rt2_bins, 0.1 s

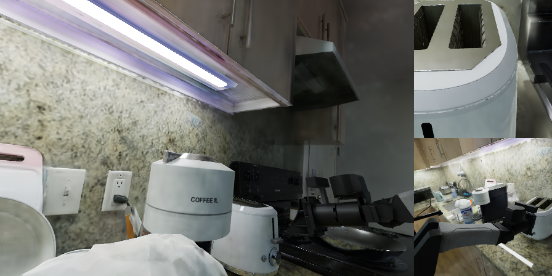R 646 -96 135, 96 -9 -27, -10 -100 -1, 0. Camera 398 542 295, 70 -70 15, -71 -69 11

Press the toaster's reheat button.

0 128 128 122 128 129 128 255
